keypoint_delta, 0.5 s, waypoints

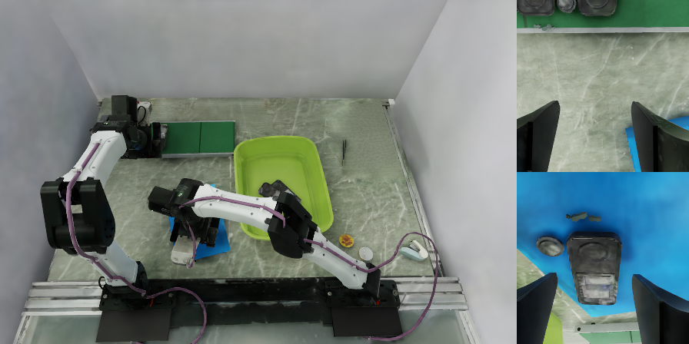R -146 895 382, -1 100 4, -99 -1 13, 68. L -321 818 572, -2 84 54, 100 0 4, 67. Camera 942, 2 85 53, 100 -2 0

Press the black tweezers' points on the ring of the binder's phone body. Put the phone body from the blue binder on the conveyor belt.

R573388515467508514549466624 L500500500504500500496500500
